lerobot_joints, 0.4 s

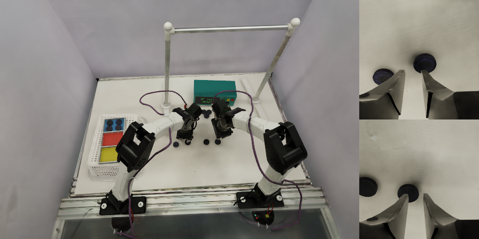R joints 24 102 64 -36 4 13, 310 -169 35, 27 4 -96, 19 -98 1, 22. L joints -44 121 90 -47 -7 -31, 304 14 33, 23 -7 -97, -21 -98 2, 21. Camera -112 48 926, 52 -1 -86, -4 -100 -1
{"right_j1.pos": 24.5, "right_j2.pos": 101.8, "right_j3.pos": 64.1, "right_j4.pos": -36.4, "right_j5.pos": 4.2, "right_j6.pos": 12.6, "right_grip.pos": 25, "left_j1.pos": -44.0, "left_j2.pos": 120.7, "left_j3.pos": 90.0, "left_j4.pos": -46.9, "left_j5.pos": -6.6, "left_j6.pos": -31.3, "left_grip.pos": 24}

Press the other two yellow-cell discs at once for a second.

{"right_j1.pos": 24.4, "right_j2.pos": 100.4, "right_j3.pos": 63.0, "right_j4.pos": -35.8, "right_j5.pos": 3.4, "right_j6.pos": 12.1, "right_grip.pos": 24, "left_j1.pos": -44.2, "left_j2.pos": 119.9, "left_j3.pos": 89.7, "left_j4.pos": -45.8, "left_j5.pos": -7.7, "left_j6.pos": -31.7, "left_grip.pos": 24}
